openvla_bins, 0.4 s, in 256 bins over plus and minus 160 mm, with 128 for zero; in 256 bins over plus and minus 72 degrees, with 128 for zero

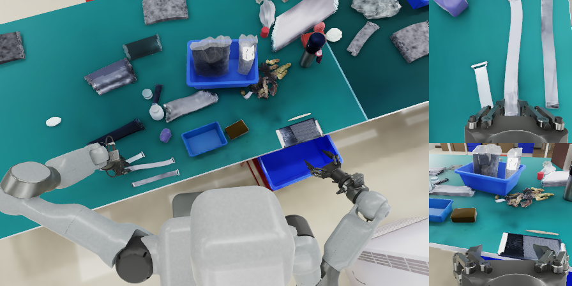R 419 54 1162, -41 -52 75, 87 -48 14, 89. L -407 123 1325, 21 23 95, 27 92 -28, 23. Camera 1326, -1 -29 -96

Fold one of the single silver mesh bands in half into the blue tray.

128 128 128 128 128 128 255 127 110 65 128 128 128 44
